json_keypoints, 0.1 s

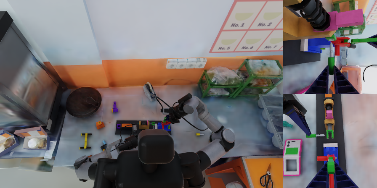R 367 -161 191, 3 53 -85, 100 -6 -1, 10. L 303 -68 97, 49 -84 -22, -1 -26 97, 11. Camera -100 49 1320, 53 -3 -85, -5 -100 1
{"right": {"points": [363.4, -224.9, 292.4, 351.7, -160.0, 191.1, 381.6, -161.9, 190.8]}, "left": {"points": [243.9, 32.8, 122.9, 303.0, -72.3, 112.2, 303.5, -64.3, 81.9]}}

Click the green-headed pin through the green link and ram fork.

{"right": {"points": [363.9, -225.0, 290.6, 357.7, -160.2, 189.3, 377.7, -161.6, 189.1]}, "left": {"points": [243.8, 32.7, 123.0, 303.1, -70.9, 106.8, 303.4, -65.8, 87.5]}}
